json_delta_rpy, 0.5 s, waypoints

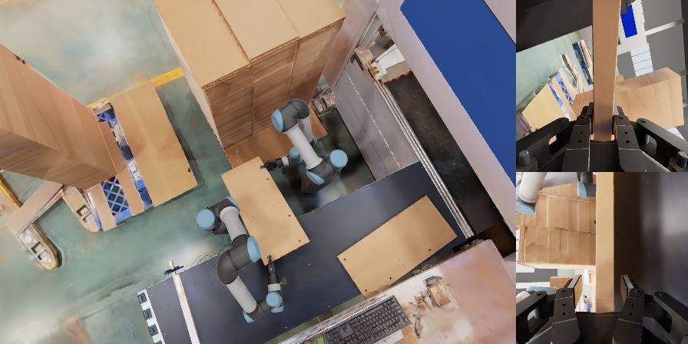R 382 -192 68, -90 29 -32, 33 0 -94, 45. L -211 30 -142, -16 -99 -5, -32 0 95, 17. Camera 196 -194 1941, -18 8 -98, 42 91 0

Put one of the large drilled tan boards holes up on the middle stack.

{"right": {"position": {"x": -2.1, "y": 4.4, "z": -1.3}, "rotation": {"roll": 0.0, "pitch": 0.5, "yaw": -0.6}, "grip": 0.49}, "left": {"rotation": {"roll": 0.0, "pitch": 0.1, "yaw": 0.0}, "grip": 0.00}}
